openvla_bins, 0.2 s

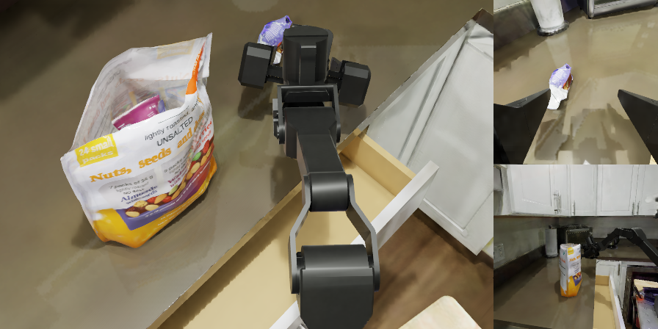R 88 -165 1085, 7 -51 86, 98 19 3, 86. Camera 988, 0 -45 -89

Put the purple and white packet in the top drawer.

108 116 139 139 122 133 255
